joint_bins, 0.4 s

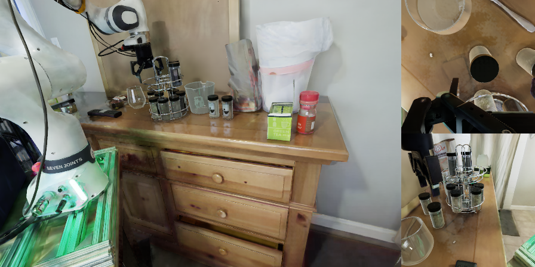R joints -41 -23 93 -126 28 124 119, 443 -297 142, 0 -1 -100, 14 -99 1, 87. Camera -594 -218 340, 86 -25 -45, -33 -94 -10

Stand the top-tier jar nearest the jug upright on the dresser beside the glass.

142 127 110 134 125 117 130 255
